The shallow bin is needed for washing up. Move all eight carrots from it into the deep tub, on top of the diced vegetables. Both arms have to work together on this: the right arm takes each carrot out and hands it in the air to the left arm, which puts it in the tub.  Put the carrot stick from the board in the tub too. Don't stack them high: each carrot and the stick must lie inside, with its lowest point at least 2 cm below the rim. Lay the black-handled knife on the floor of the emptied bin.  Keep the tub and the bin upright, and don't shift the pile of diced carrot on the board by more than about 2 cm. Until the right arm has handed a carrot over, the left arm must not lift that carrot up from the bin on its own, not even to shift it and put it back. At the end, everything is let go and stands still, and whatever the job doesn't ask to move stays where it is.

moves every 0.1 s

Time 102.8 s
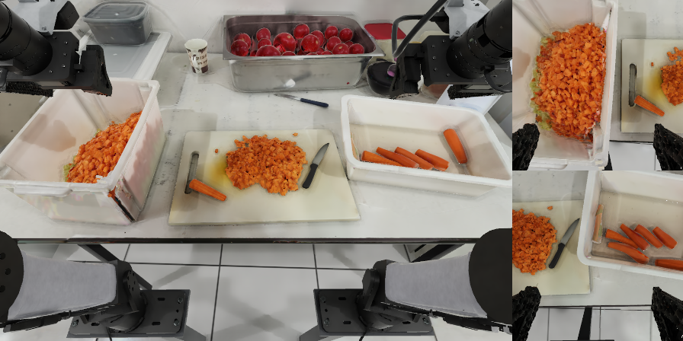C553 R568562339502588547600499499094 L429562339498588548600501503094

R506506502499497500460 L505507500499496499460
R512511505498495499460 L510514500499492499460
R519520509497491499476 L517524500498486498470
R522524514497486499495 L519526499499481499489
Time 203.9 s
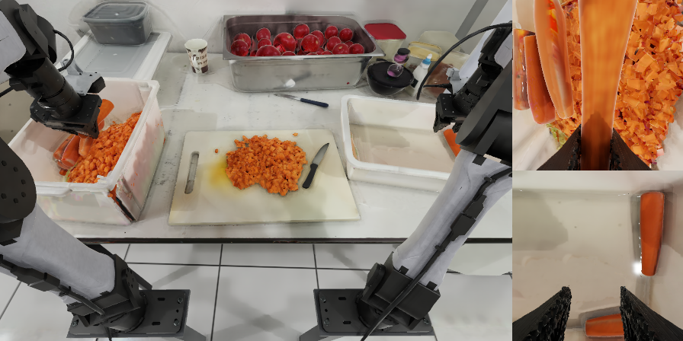C553 R625615372515597517598488483043 L411598350491597523599510497019

R539510497492495490500 L494501501500501503490
R535509497493495491500 L496502501
R530506498494495492500 L497502500
R520504498495496495500
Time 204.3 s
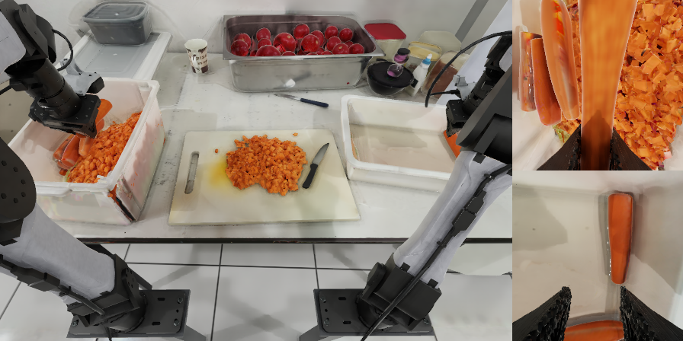C553 R635618372523596513597478487043 L410598350489597524599513496019

R517503499496497495500
R515503499496497496500
R515503499497497496500
R515504498497498497500
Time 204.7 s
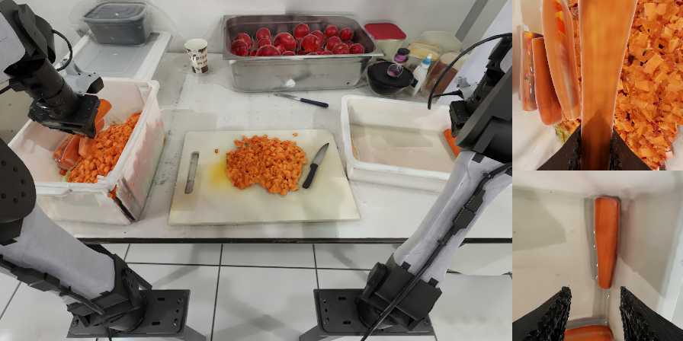C553 R639619373527596512596474489043 L410598350488597524599513496019

R514504497497498497500
R513503499497498497500
R512503500497498497500
R512502500497498497500
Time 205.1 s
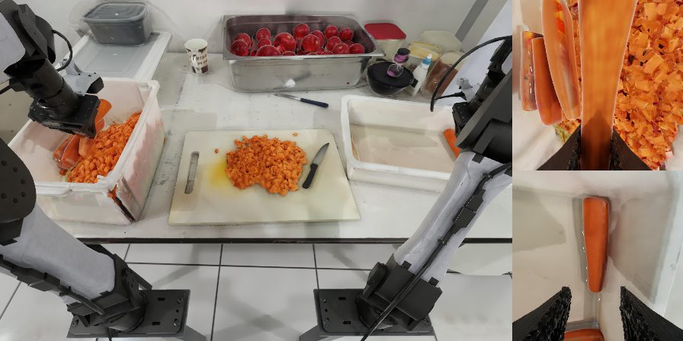C553 R642619373529595511595472491043 L410598350488597523599513496019

R509502498498499498500
R506502497
R504502497
R503502497
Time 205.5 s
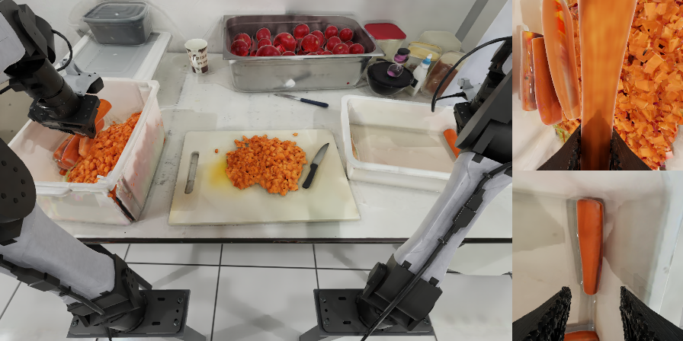C553 R644619373531595511595470491043 L410598350488597523599513496019

R503502497
R502502497
R502502497
R501502498
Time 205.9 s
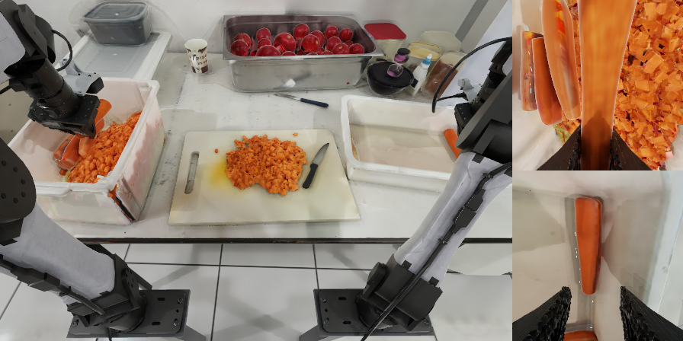C553 R644620373531595510595470491043 L410598350488597523599513496019

R501501498
hold
hold
R498500499
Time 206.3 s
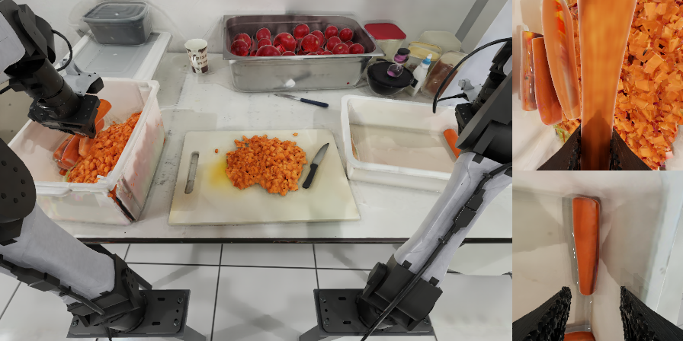C553 R645620373531594510595469492043 L410598350488597523599513496019

R498501498
R498501498
R498501499
R498501499
hold
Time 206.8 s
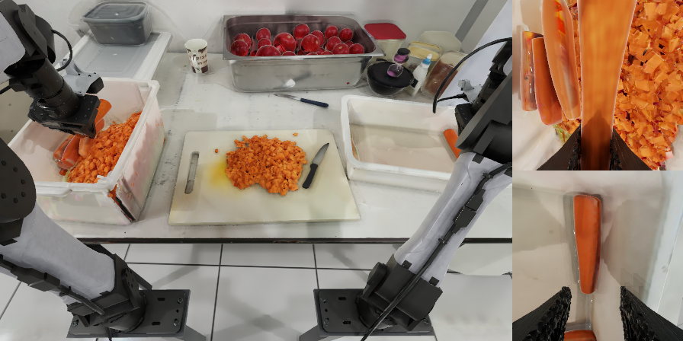C553 R645620372531595510595470492043 L410598350488597523599513496019

hold
hold
R499503500499500494492 L501511500499500493490
R499507501498501488492 L502521500499500485490
R500509500499501483500 L502527501499500486490
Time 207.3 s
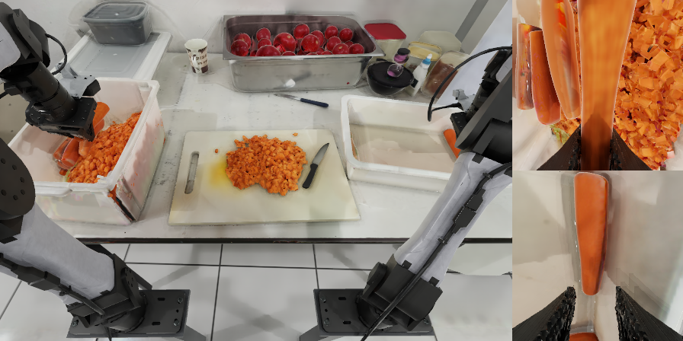C553 R644628369532595502595468494036 L408600349493597522600507499019

R502494508503501478500 L505528503500502489490
R507473516508500479500 L508525507501504494490
R512461519512501482500 L506520509503504496490
R514472515511501487500 L503513509503503498490
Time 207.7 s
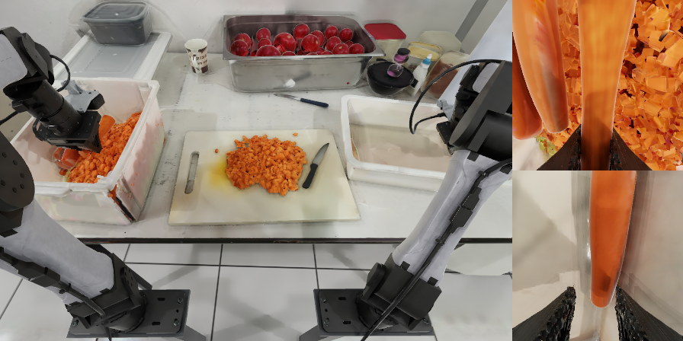C553 R643631370543590501590457496035 L410608348499598521600501499019

R511486509509502491500 L502508509502503498490
R508497506507501493500 L502504508502502498490
R507495506506501494500 L502504507502502498490
R507495506506501495500 L503503506501502498490
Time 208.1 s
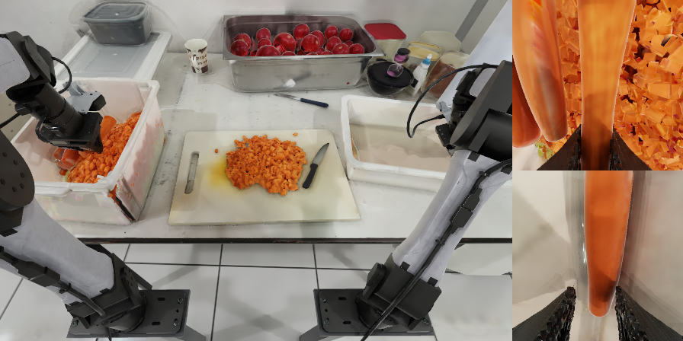C553 R644633370546589502589454495035 L409609349499598522600501498019

R507495507506501495500 L503503505
R506499506505501496500 L503503504
R504499505504500496500 L502501503
R504500504504500497500 L501499502
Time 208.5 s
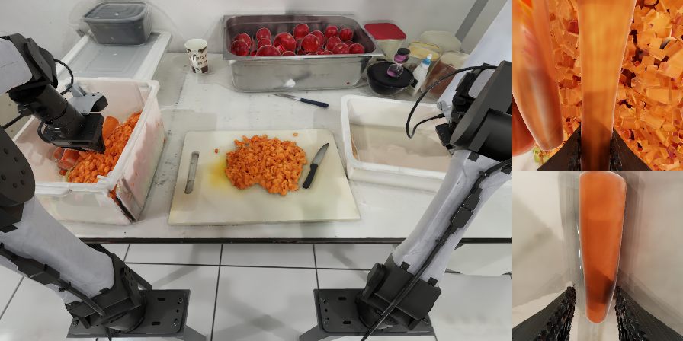C553 R645633371547588504588453494035 L410610349501598522600499497019

R504503504504500497500 L500498502
R504505504504500497500
R505506504504500497500
R505505504503500497500
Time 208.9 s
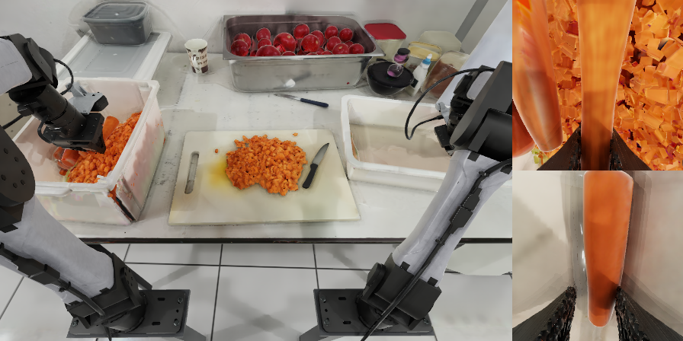C553 R645634371547588504588453494035 L410610350502598522600499497019

R505504504504501497500
R505504504504501497500
R505504504504500497500
R505504503504500498500
R505504504504500498500
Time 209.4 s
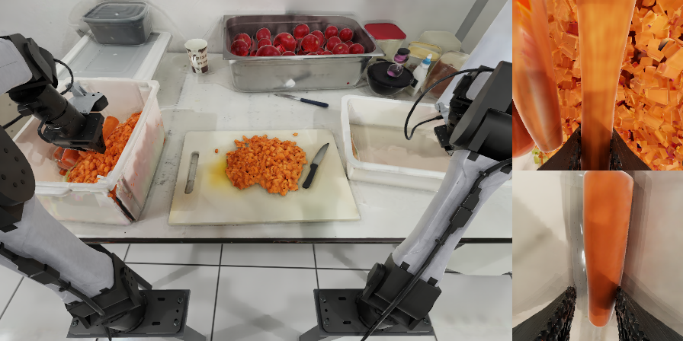C553 R645634371548588504588452494035 L410610350502598522600499497019

R505504504504500498500
R505504504504501498500
R505504504504500498500
R505504503504500498500
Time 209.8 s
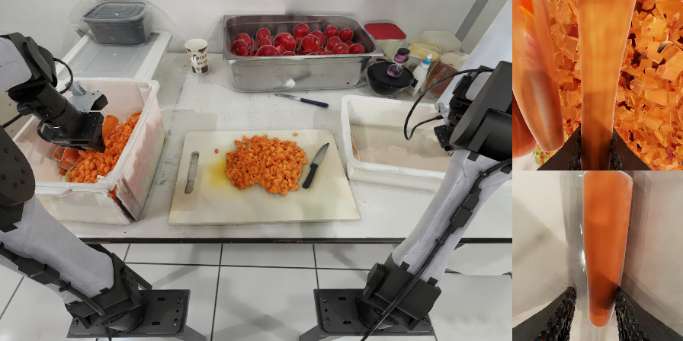C553 R645635371548587504587452494035 L410609350502597522600499497019

R505504503503500499500
R504504503503500499500
R504504503503500499500
R505504503503500499500
R504504503503500499465 L500500499500500500514
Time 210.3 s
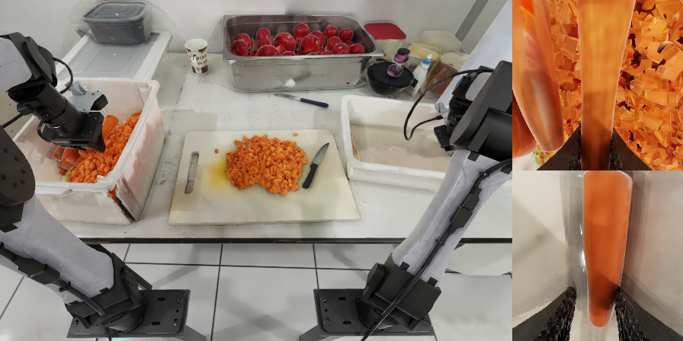C553 R646634371550587505587450493029 L410609350502597522600499497019

R504504503503500499465 L500501499500500500512
R499506503502499501478 L501500499500500500510
R499506503503499502478
R499506503503499502478
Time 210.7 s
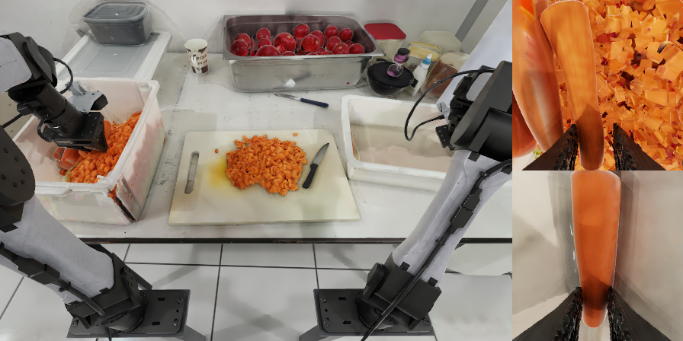C553 R646634371551586505586449493023 L410609350502597522600499497030

R499506503503499502490
R497492504 L501490499
R494478504 L502479499
R487457503503500503490 L504463499
R479437503503500504490 L507453495
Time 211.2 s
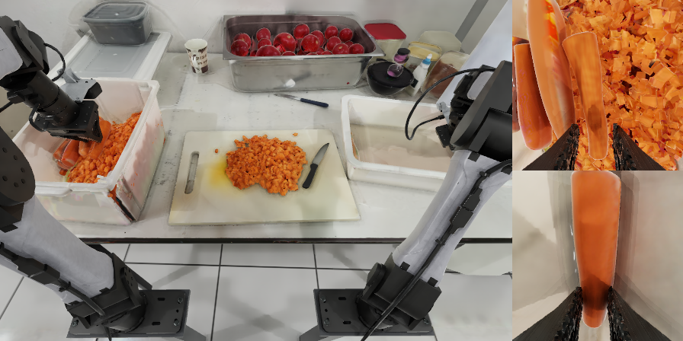C553 R646634371550587504587450494023 L409604353500596526600501497030

R470434502505501506490 L513453490496500498500
R463438500507502507490 L518457486494500496500
R462449500507501507490 L518473483492500495500
R457457500508501509490 L524483484492500492500
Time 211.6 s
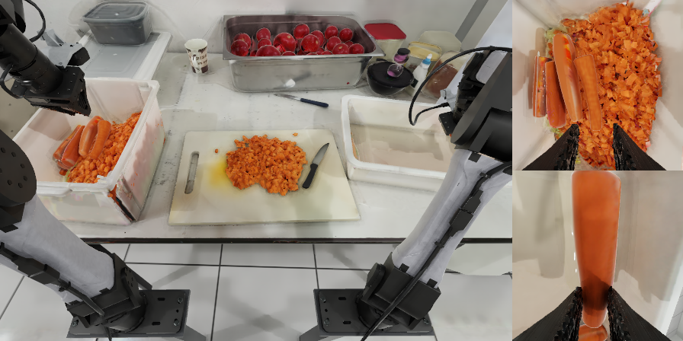C553 R640623370545589503589456492023 L410586354498595531600504495030

R453464498508502511490 L531491487492500490500
R447466495508503513490 L537494491494501489500
R443467493508503514490 L539495495496501488500
R441467493508503515490 L538496495497501488500
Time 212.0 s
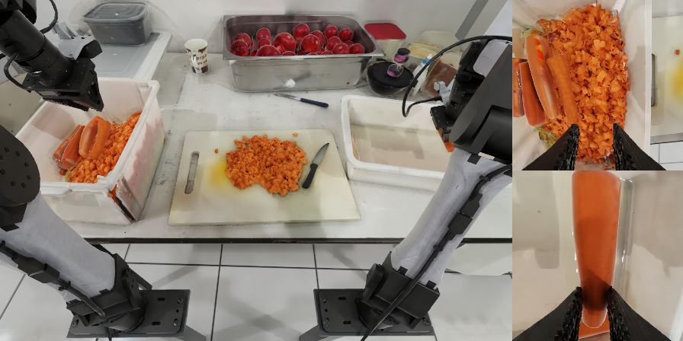C553 R627619369534594506594467488023 L420582354507596529599496490030

R441468492508504516490 L538495496498501488500
R441469492508504516490 L538494497498501488500
R441470491507504516490 L539493497498501488500
R440471490507504516490 L538493497498501488500
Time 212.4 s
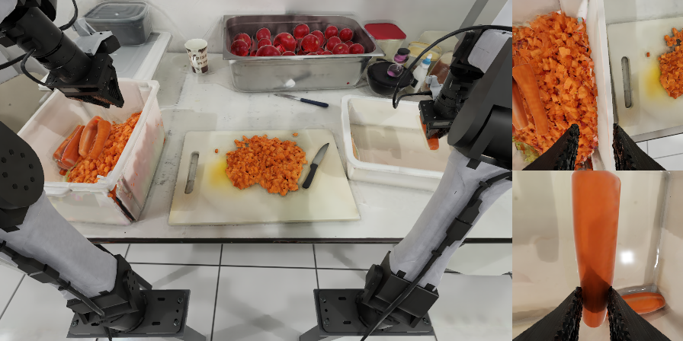C553 R613615367522597509596479484023 L431581355517594529598487486030

R440471490507504516490 L539494497497501488500
R440471489507504517490 L538496497496501488500
R441471489507504517490 L539497498496501488500
R441472489507504517490 L538500498494501488500
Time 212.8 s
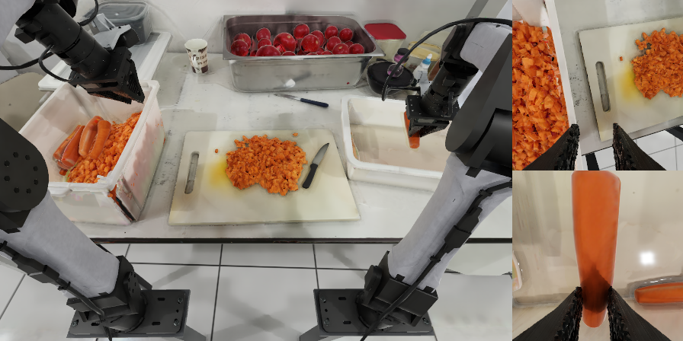C553 R599612365510599513598492480023 L442579357527592528596478481030

R440472488507503517490 L538503499493501488500
R439472488507503518490 L537505499493501488500
R439472488507503518490 L537505499492501488500
R440472488507504518490 L537505500492501488500
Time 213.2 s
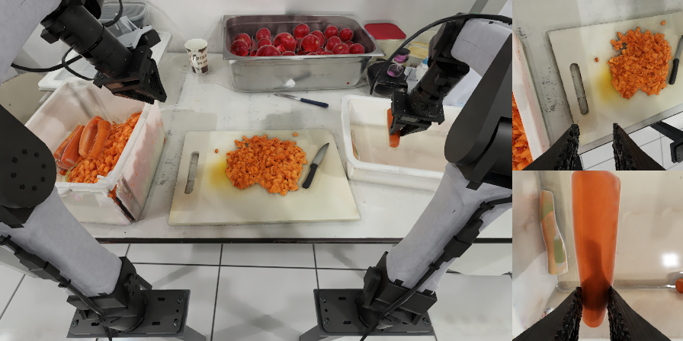C553 R586609363499599516597505478023 L451580357535590524593470478030

R440473488506504518490 L537506500492501488500
R440473488506504518490 L537506501492501488500
R440473488506503519490 L537504502493501488500
R440472487506503519490 L537504504494501488500
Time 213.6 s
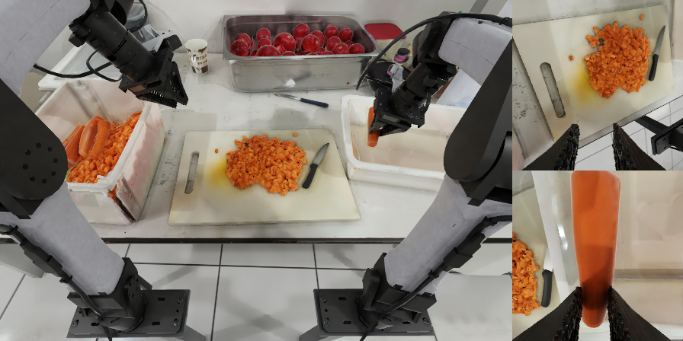C553 R572606361487597520595518475023 L462582357544588517589460477030

R441472487506504519490 L537503506495501488500
R441472488507504519490 L537502507495501489500
R442472490508504519490 L538502508495501489500
R443471492509504519490 L538503508495502488538
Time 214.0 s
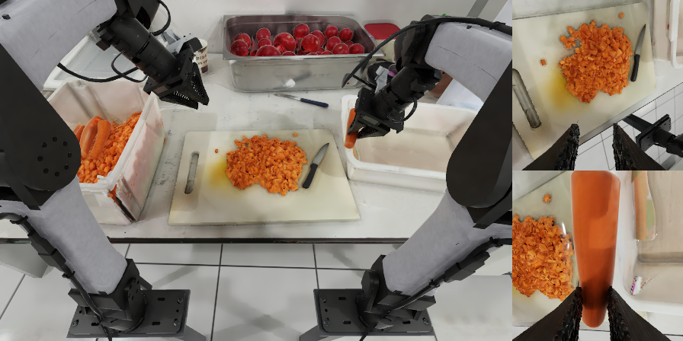C553 R555603357473594522590533472023 L474583359553584510583450476039

R443470494509503519490 L537503507495502488538
R443470495509503519490 L537502507495502488519
R443470495509503519490 L538501507495502488500
R444470494509504520490 L539501507495502488500
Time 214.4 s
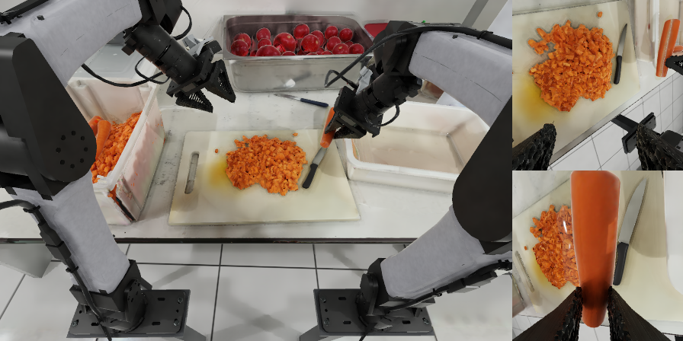C553 R541600355462589526585544470023 L484585360561579505577442475067

R444469494509504520490 L539502507495502488500
R445468495510503520490 L538502507495502488500
R444467496510503521490 L538502507495502488500
R459470498509502517490 L527500505496501491500
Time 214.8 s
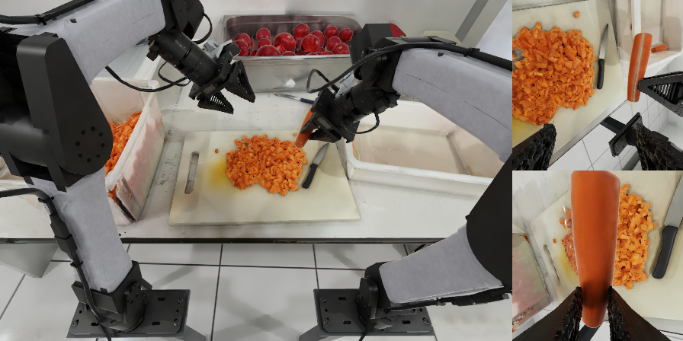C553 R526598352453583531577556469023 L495587361568574500571435474067

R462469498509502516490 L526499505496501491500
R465469499509502515490 L524499505496501491500
R463470496509501515490 L525500505496501492500
R470471497508500513490 L520501503496501493500
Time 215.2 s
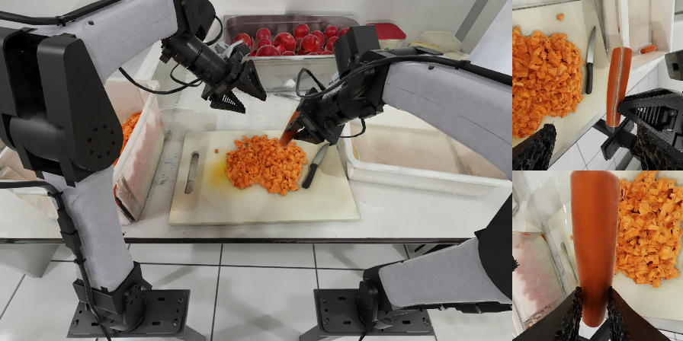C553 R518597351448578534571562467023 L501587363572570497567430474067

R474471499508500513490 L518500502496501494500
R476472499508499512490 L516499503497500494500
R475472496508498511490 L516500503497501495500
R476472495509498511490 L515501502497501495500
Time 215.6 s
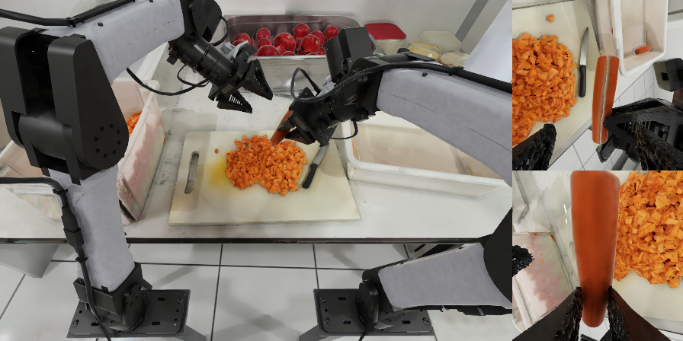C553 R514596351445575536567566466023 L504587363574567496564428474067

R478471496509498511490 L514502502496501495500
R480471497509498510490 L513502501496500495500
R480471498508498510490 L513501502496500496500
R480472497508497509490 L513501501497501496500
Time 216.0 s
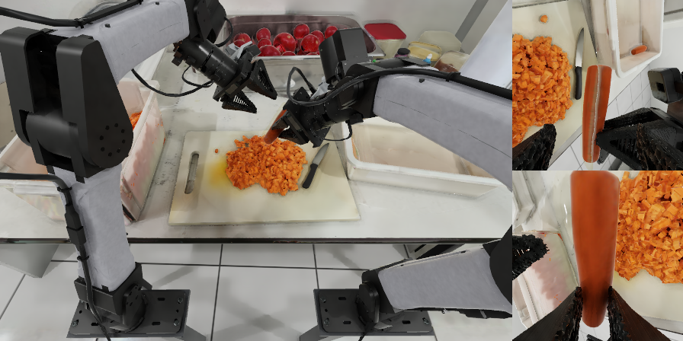C553 R511595351443573538565568467023 L506587364575566495563426475067

R484474496508497508490 L511501501497501496500
R487474496508497508490 L508502500497500497500
R489475497508497507490 L506501500497500497500
R489474497508497507490 L506501500497500497500
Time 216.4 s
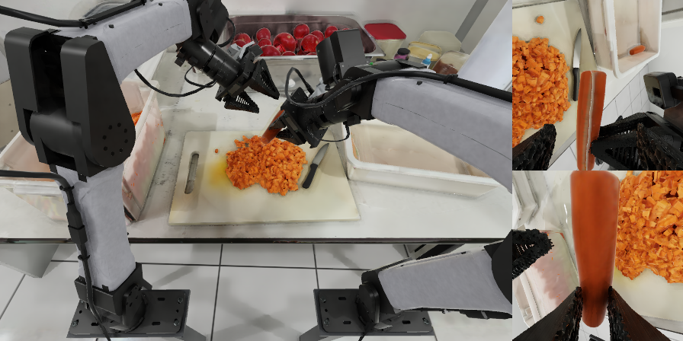C553 R510595351442572538564570466023 L507587364576565494562426475067

R489474497508497506490 L506501500497500498500
R490475496508497506490 L505501500497500498500
R491478497507497506490 L505502500
R494486498504497504490 L504501500
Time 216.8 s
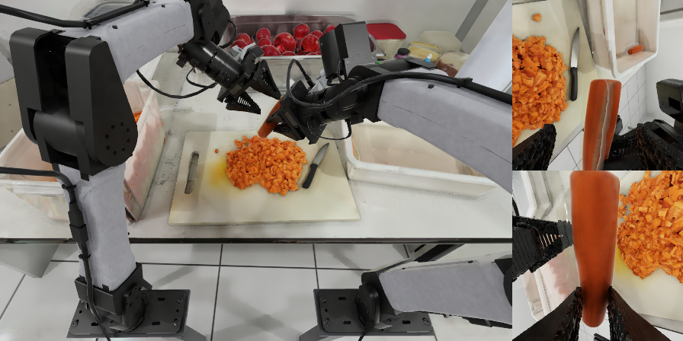C553 R508589351438566542561574472023 L508588364577564493561424476067

R496495500 L502499500
R498500500
hold
hold
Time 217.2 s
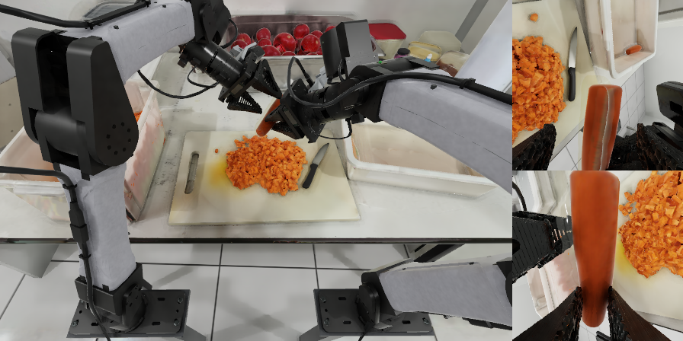C553 R507588350437565541560575473023 L509587364577563493560424477067

hold
hold
L510507495
L521513491
L519513491
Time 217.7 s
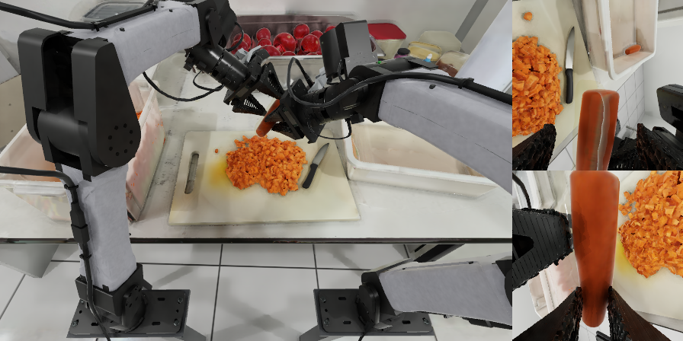C553 R507589350437566541560575473023 L513590362578563491559423477067

L510508493
L500500500502498501500
L495499501502498501500
L494500499502498501460
